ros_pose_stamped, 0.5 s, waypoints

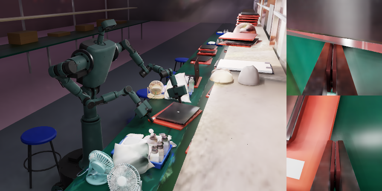R 425 -11 23, 64 0 -77, -5 -100 -4, 0. L 550 382 25, 37 -5 -93, -92 13 -37, 0. Camera 965 -1677 853, -32 88 -34, 94 34 0
right_pose: {position: {x: 0.4252, y: -0.0106, z: 0.0228}, orientation: {x: -0.940, y: 0.032, z: -0.340, w: 0.010}}
right_gripper: {position: 0.0000}
left_pose: {position: {x: 0.5498, y: 0.3819, z: 0.0249}, orientation: {x: -0.643, y: 0.742, z: -0.142, w: 0.125}}
left_gripper: {position: 0.0000}

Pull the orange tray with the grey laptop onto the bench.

left_pose: {position: {x: 0.5507, y: 0.3844, z: 0.0200}, orientation: {x: -0.644, y: 0.741, z: -0.141, w: 0.127}}
